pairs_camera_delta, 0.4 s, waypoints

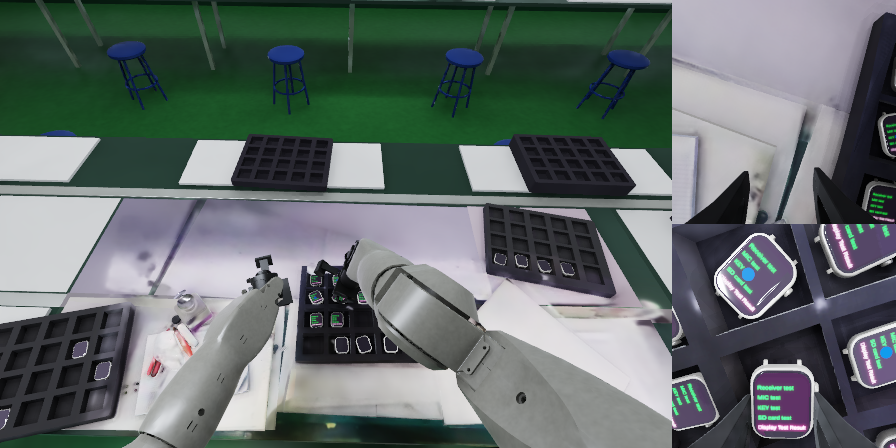R 17 217 1006, -26 64 72, 30 -66 69, 37. L -175 207 924, -10 31 94, 96 -22 18, 39. Base. Camera 955, 1 -62 -78

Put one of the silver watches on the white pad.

R: position x=+6 y=-40 z=-33 rotation rx=-0.2 ry=+0.7 rz=-0.2 grip=-10 | L: position x=-5 y=-6 z=-4 rotation rx=+0.4 ry=-0.4 rz=+0.1 grip=+1 | base forward=+0 left=+0 turn_left=+0.0
